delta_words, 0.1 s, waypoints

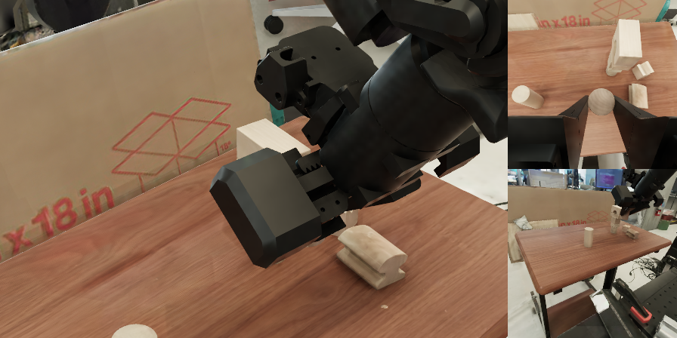R 39 342 474, -35 82 45, 78 0 62, 26. Camera 457, 0 54 84, 100 0 0

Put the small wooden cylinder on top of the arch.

R left 13 up 50 away 57 cw 3 close 5
